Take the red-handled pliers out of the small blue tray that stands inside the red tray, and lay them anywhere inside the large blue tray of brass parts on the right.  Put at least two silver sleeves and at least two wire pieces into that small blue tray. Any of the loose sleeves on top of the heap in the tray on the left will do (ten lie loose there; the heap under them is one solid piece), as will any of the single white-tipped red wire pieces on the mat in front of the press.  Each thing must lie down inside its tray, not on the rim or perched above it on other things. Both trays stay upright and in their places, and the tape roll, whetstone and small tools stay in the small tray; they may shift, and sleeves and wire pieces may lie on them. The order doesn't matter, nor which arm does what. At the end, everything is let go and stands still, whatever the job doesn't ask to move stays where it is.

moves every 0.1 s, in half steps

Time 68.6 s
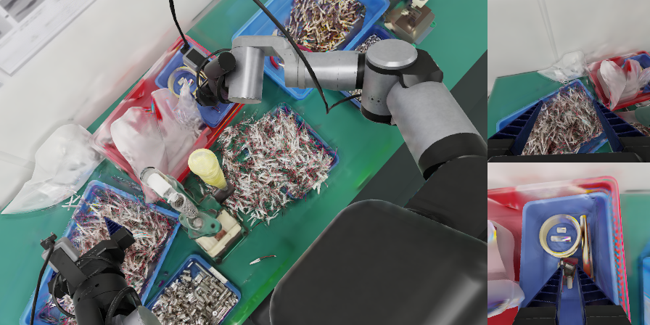C579 R473745346459588524562508578026e560660317 L417700253450561562579503561104e486693173

R507464496
R520442492500498500517
R532428487501498499517
R542422483501498499535
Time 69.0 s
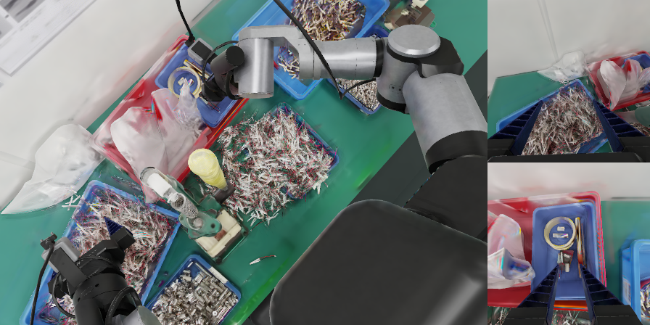C579 R478733345460588524562507578048e567655321 L417700253450561562579503561104e486693173

R544422480501496499527
R547426483501498499537
R542430483503498500525
R533446488503498500524
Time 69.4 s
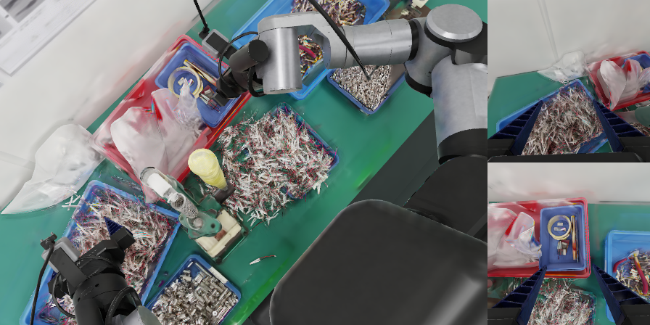C579 R487718342460588525561505579094e577647325 L417700253450561562579503561104e486693173

R523460489501498499513
R513480493499498499506e511498500
R503494497e503506497
hold
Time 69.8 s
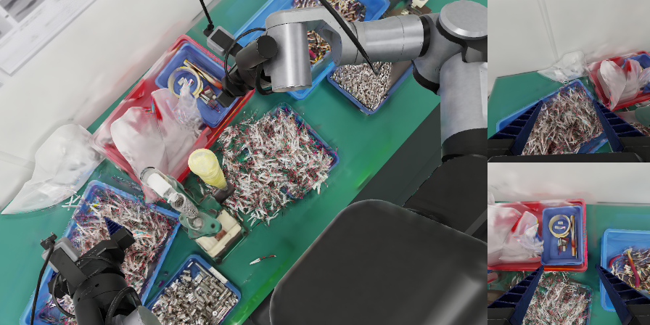C579 R490714341460588525560505580103e580646325 L417700253450561562579503561104e486693173

hold
hold
hold
hold
